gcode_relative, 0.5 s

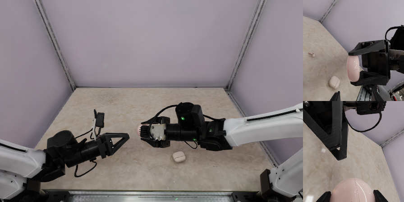R 177 20 202, 30 90 -33, 77 -2 64, 49. L 151 90 202, 42 -91 3, -66 -28 69, 37. Camera -179 -11 642, 77 1 -64, 1 -100 -1

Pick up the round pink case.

T1 G91 G1 X1.3 Y2.6 Z5.4 A0.5 B-1.4 C-0.1 S42.8
T2 G91 G1 X3.0 Y-12.6 Z1.8 A0.0 B0.2 C0.2 S38.0
